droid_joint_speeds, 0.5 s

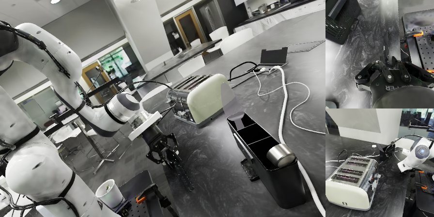R joints 20 0 4 -159 -54 136 -14, 330 34 22, 12 -58 -81, -99 3 -17, 40. Camera 311 -536 407, 13 94 -30, 84 -27 -47

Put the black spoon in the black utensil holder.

[0.00, 0.00, 0.00, 0.00, 0.00, 0.00, 0.00, 0.54]
